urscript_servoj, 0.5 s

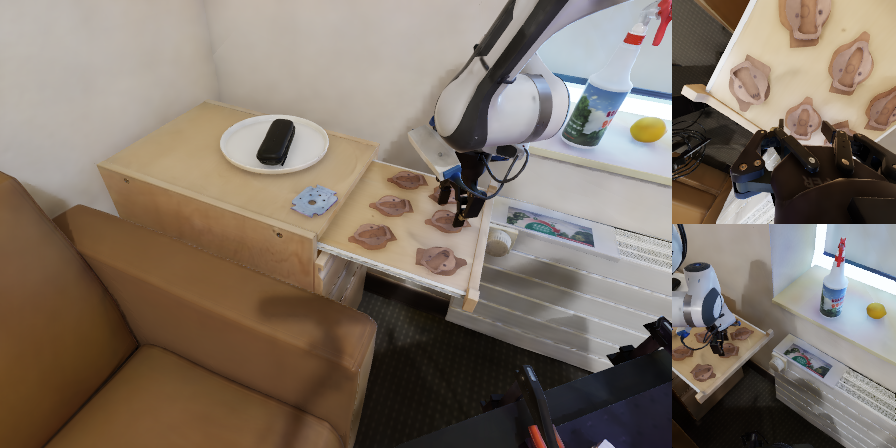R joints 8 39 -3 -122 6 161 89, 549 34 -5, 1 -1 -100, 100 -3 1, 70. Camera 45 432 492, 70 -21 -68, -24 -97 5
servoj([0.1360, 0.6843, -0.0559, -2.1276, 0.1080, 2.8112, 1.5523])
rq_move(55)

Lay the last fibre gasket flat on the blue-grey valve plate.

servoj([0.1693, 0.5687, 0.0180, -2.3950, -0.0572, 2.9706, 1.3001])
rq_move(53)
